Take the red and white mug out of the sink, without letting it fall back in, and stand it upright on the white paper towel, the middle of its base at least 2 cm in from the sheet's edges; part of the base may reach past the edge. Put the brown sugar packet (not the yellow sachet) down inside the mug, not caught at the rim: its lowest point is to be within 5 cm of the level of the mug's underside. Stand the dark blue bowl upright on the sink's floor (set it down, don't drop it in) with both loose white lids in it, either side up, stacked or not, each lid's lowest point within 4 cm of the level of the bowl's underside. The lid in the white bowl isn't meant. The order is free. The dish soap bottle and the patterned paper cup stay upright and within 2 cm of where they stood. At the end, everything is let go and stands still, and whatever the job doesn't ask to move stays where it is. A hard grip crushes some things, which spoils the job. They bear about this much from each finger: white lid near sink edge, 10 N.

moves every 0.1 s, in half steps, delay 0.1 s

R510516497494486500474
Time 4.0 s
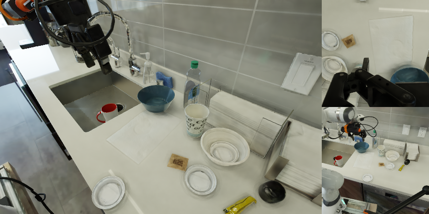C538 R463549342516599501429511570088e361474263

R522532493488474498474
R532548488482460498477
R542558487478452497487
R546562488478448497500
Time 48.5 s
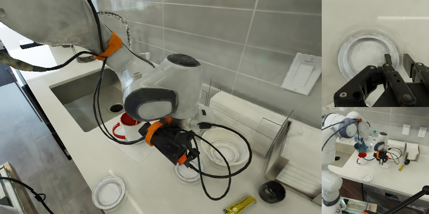C538 R513624328500600500431500572026e423486302

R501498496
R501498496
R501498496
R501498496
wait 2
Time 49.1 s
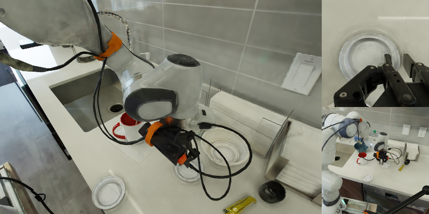C538 R513624328500600500431500572026e423486302

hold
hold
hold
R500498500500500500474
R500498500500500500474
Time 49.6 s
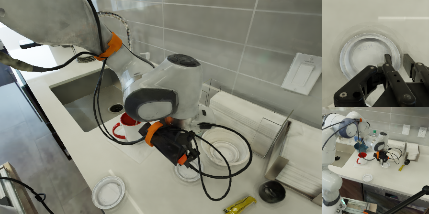C538 R513624328500600500431500572023e423486302

R500498500500500500477
R500498500500500500486
R500498500500500500489
R500498500500500500489
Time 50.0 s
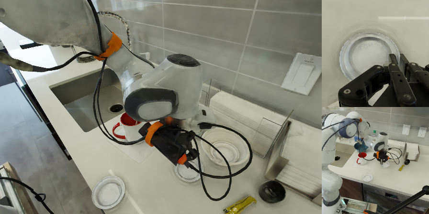C538 R513624328500600499431500572011e422486302

R500498500500500500489
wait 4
R500476500
R500452500
R485418520
R467392540
R450398561
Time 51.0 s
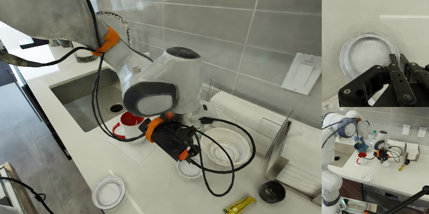C538 R513616329502600500431501572011e419484301

R440412570
R434434570
R443462548
R444468546
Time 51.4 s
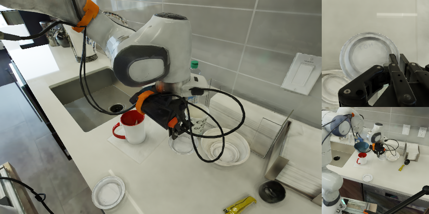C538 R507604341502600500431501572011e411479299

R443468548
R439460560
R447466550
R448464554
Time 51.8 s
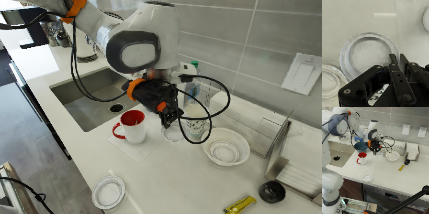C538 R501599349502600500431501572011e407478299

R449464556
R446462566
R454470554
R460472560
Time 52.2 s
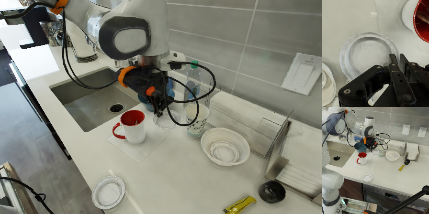C538 R495595358502600501431501572011e404476299

R465474566
R465472579
R472478564
R475484572
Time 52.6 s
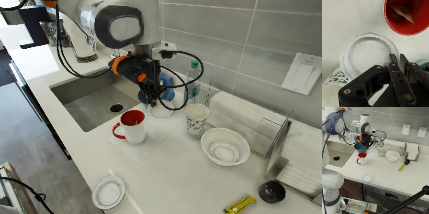C538 R490591368502600501431500572011e403476300

R480492576
R482496589496502505490
R489502575496502505490
R494510580496502505490
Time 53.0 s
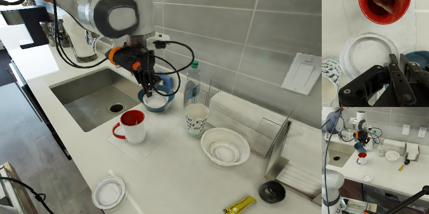C538 R486588379502600502431500572011e403477303

R498514586496500505490
R499518597496500505490
R500516580494500504490
R501520585494502504490
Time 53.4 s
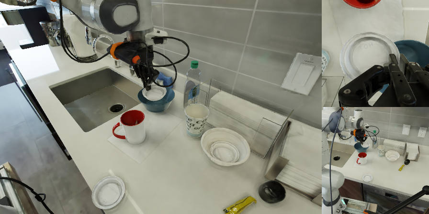C538 R485589390502600502431500572011e405480309

R502522587494502504490
R500522597496502505490
R502522581496502505490
R501540577496502505490
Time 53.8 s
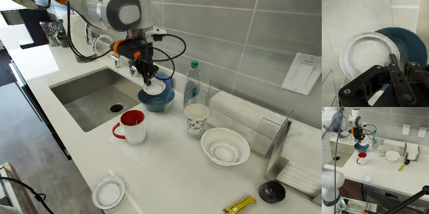C538 R485591402502600502431500572011e409484315

R503558571496502507490
R503572573496500507490
R502590556496500505490
R503600541
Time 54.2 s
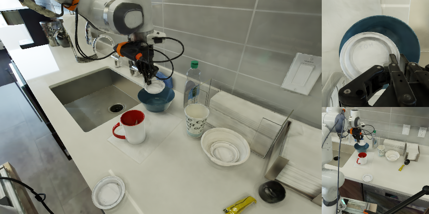C538 R484598410501600500431500572011e412489322

R506596525
R508586520
R507572515
R507558515
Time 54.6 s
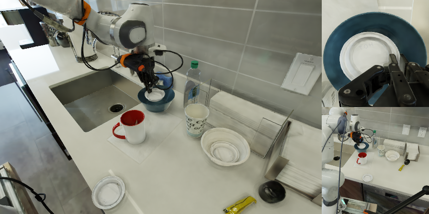C538 R484610411500600499430501572011e415494326

R506544515
R506538513
R504534512
R504534512
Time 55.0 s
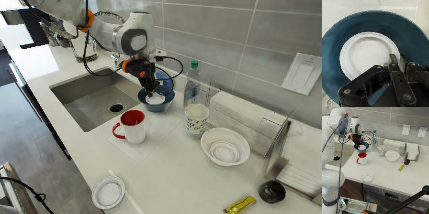C538 R484615412501600499430501572011e416497328

R504534512
R504534512
R504534512
R502530511
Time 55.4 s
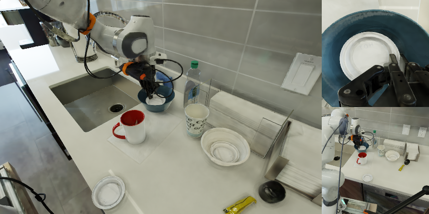C538 R484618412501600499430501572011e417498329

R502526511
R502520511
R502516511
R502514511
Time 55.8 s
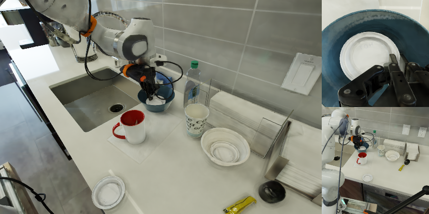C538 R484619412501600499430501572011e417498329

R502514511
R503514510
R504512508
R505506504
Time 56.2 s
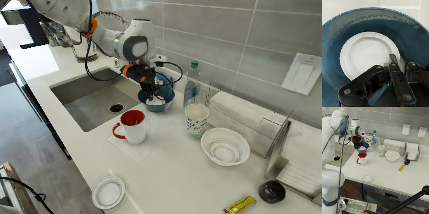C538 R484620413500600499431501572011e418499330

R504502501
hold
R501496498
R498496499
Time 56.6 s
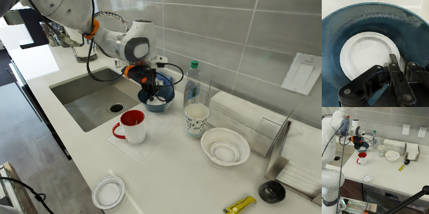C538 R485621413500600500431500572011e419500330

R496498499
R497498497
R497498497
R498498495
R498498495
R498498495
R498498495499500502514
R498498495499500502513
R498498495499500502513
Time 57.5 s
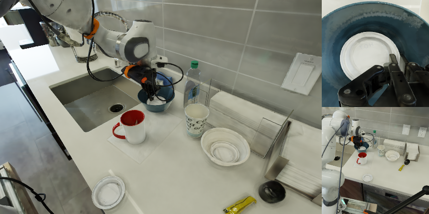C538 R485621414500600500431500572019e419500330

R497498497499500502505
R497498497
R497498497
R497498497
R497498497
R496498499
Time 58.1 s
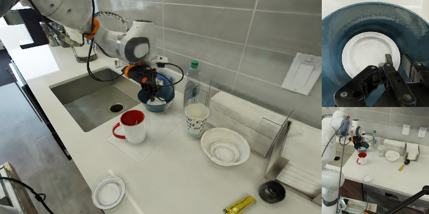C538 R485621413500600500431500573024e419500330

hold
hold
R497474501
R497452501
R497410501
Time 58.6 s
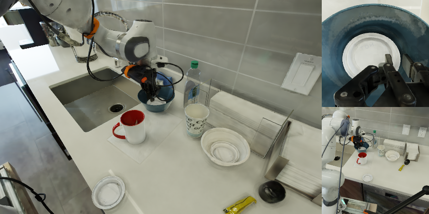C538 R485619413499600499431500573024e418499329

R497378501
R482372473500502500500
R464382443
R451416420500504500500
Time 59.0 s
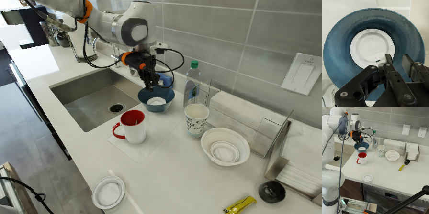C538 R484602411500600499431500573024e414492324

R444450405
R441470400500506500500
R454486423
R458486426503504497500
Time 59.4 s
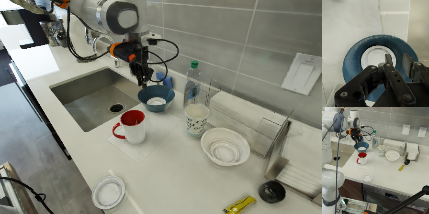C538 R477594399498600497432501574024e407483314

R459484429506506496500
R457482422506506496500
R468484438506506496500
R470484435506506494500
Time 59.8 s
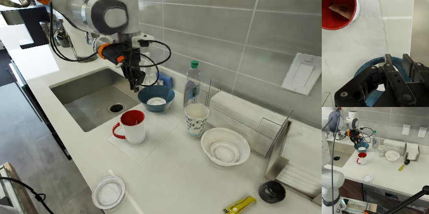C538 R470592388497600496433501574024e401478306

R471484431508506494500
R468484421508506494500
R475488437508506494500
R476488435508506494500
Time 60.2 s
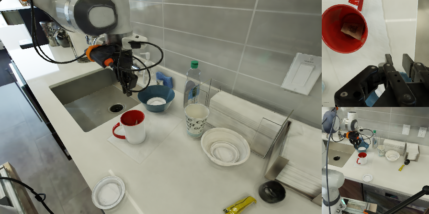C538 R465590378497600496435501576024e395474298

R475490430508504494500
R475492419506504494500
R483494437506504494500
R487496432506502494500
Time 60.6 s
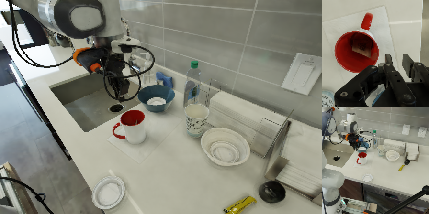C538 R460589367497600496437501578024e388472290

R489498427507502492500
R491502416507502492500
R496502433507500492500
R497504429507500492500
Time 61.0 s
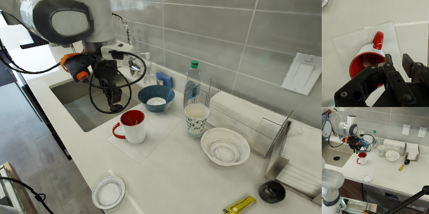C538 R457589356496600497439500580024e382471283

R500506426507500492500
R502510414505500491500
R506508434505500491500
R506510432507500492500
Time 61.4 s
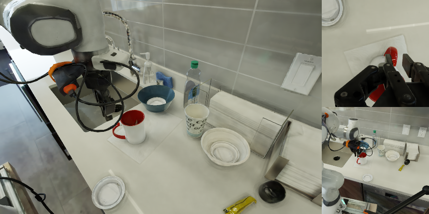C538 R455591344496600497441500581024e377471276

R508512429507500492500
R510518417507500492500
R512512434506500489500
R510514434506500489500
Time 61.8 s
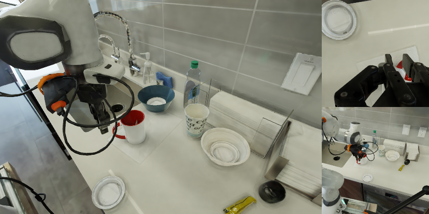C538 R454594332495600497442500582024e372471271

R509514431506498489500
R511518419505500491500
R511512436507498492500
R514520441507500492500
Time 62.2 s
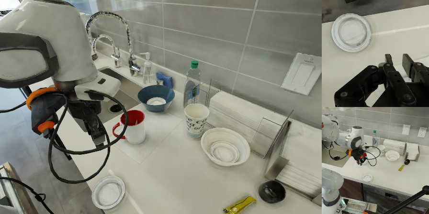C538 R453597321496600497444500583024e368472268

R513524450506500489500
R514530452505500491500
R515528456505498491500
R516522465505498491500
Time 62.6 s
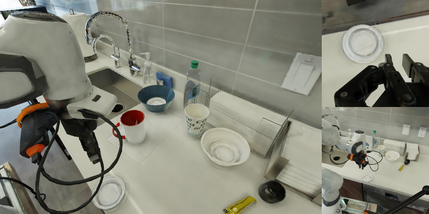C538 R452602313496600498445500583024e366473266

R518520479505498491500
R518520489503498491500
R520518496503498491500
R522520499503498491500
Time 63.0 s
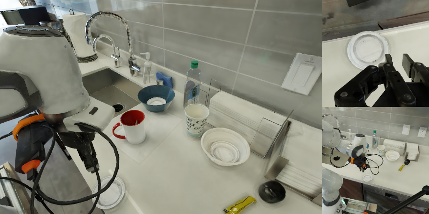C538 R452605311497600498445499583024e366473266

R524520498503500492500
R525522496503500492500
R525522496502500494500
R526518498502500494500
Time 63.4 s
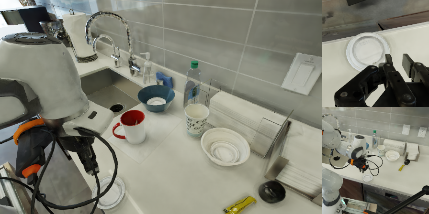C538 R451607310497600499445499584024e367473267

R526512498502498494500
R525506500503498492500
R525504500503498492500
R525502500503498492500
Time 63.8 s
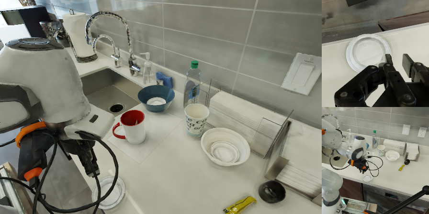C538 R452608310497600499446499584024e369472268

R525502500503498492500
R520502498
R513502500
R506502500
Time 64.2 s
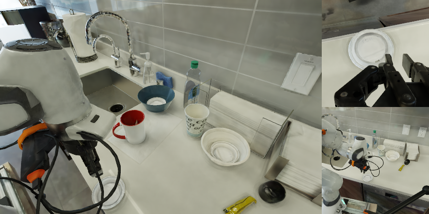C538 R454609310500600500445500584024e369472268

hold
hold
hold
hold
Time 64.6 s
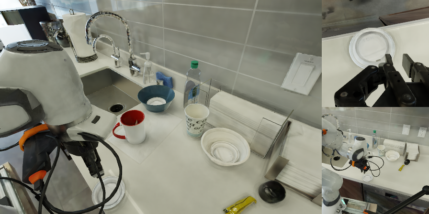C538 R454609310500600500445500583024e371472269

R499520502
R499538502501500503500
R497542501
R495548502
R494544504502500505500
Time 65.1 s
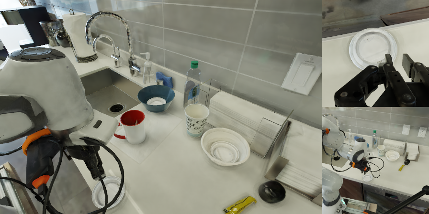C538 R455613309500600500445500583024e374471271

R493540508
R493534508
R492530510
R492526510
